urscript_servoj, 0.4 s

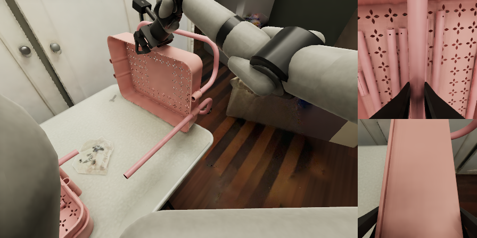R joints -65 -16 -25 -52 21 58 -24, 677 167 272, 45 56 -70, 77 -64 -2, 74. L joints -65 120 -81 -119 27 24 -56, 213 463 141, -1 -15 -99, -68 -72 12, 16. Torso joints 484. Base. Camera 65 58 530, 71 0 -71, -1 -100 -2
servoj([-1.1285, -0.2781, -0.4403, -0.9017, 0.3587, 1.0135, -0.4136]) # right
rq_move(46) # right
servoj([-1.1303, 2.0900, -1.4216, -2.0715, 0.4629, 0.4237, -0.9848]) # left
rq_move(210) # left
set_torso([0.484])
set_base([0.000, 0.000, 0.0000])

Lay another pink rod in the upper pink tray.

servoj([-1.1227, -0.2782, -0.4411, -0.9058, 0.3536, 1.0044, -0.4065]) # right
rq_move(163) # right
servoj([-1.0726, 2.3569, -1.5326, -2.1036, 0.3793, 0.1351, -1.0639]) # left
rq_move(255) # left
set_base([0.000, 0.000, -0.0001])
